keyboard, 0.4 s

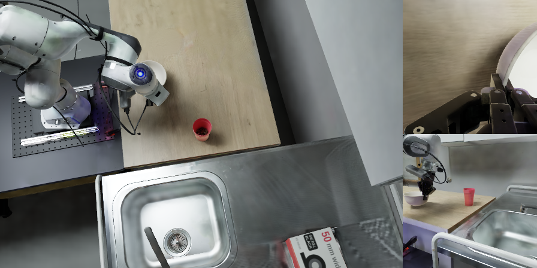R -212 1277 593, -6 96 26, -8 -27 96, 4. Camera 1342, 0 95 31, 100 0 0

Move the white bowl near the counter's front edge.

> a4 f9
